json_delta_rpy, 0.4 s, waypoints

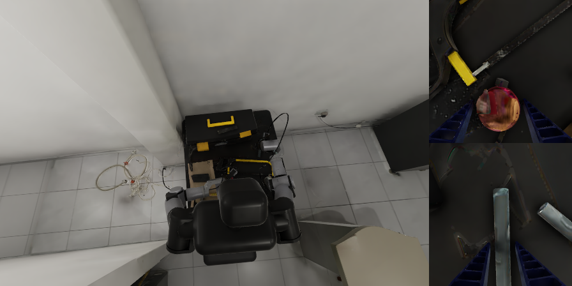R 485 -324 20, 34 -2 -94, -28 -96 -8, 36. L 258 -53 21, 33 -31 -89, -69 -72 -1, 69. Camera 49 56 1369, 35 -1 -94, -9 -100 -2

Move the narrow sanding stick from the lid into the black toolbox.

{"right": {"position": {"x": 0.1, "y": 0.0, "z": 0.1}, "rotation": {"roll": 0.0, "pitch": 0.0, "yaw": -0.1}, "grip": 0.36}, "left": {"position": {"x": -4.8, "y": 2.9, "z": 50.2}, "rotation": {"roll": 0.2, "pitch": -0.5, "yaw": -1.7}, "grip": 0.68}}
